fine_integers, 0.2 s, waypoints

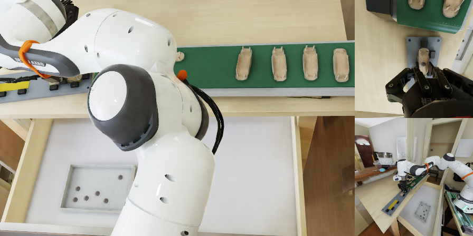R 673 155 29, 0 0 -100, -99 15 0, 32. Camera -48 -193 848, 52 6 -85, -17 -97 -17
67294,15499,2922,-20493,23756,22,3232

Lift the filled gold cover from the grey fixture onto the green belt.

67124,15252,3004,-20523,23782,-21,1485
